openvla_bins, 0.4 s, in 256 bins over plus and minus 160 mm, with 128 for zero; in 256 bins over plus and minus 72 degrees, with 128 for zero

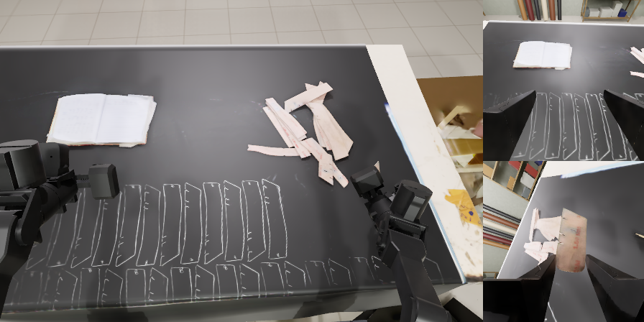R 320 70 823, 3 -41 91, 51 79 34, 36. L -324 20 657, -3 -31 95, 100 -5 1, 86. Camera 851, 0 -52 -85

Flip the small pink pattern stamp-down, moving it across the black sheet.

127 128 128 129 93 204 101 128 128 128 128 128 128 255
